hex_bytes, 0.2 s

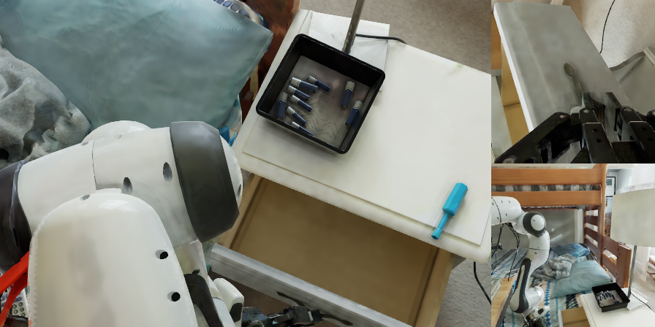R 113 1094 193, 84 50 23, -48 87 -14, 19. Camera 1123, 0 91 41, 100 0 0

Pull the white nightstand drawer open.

7BD7E882A800800800FFF
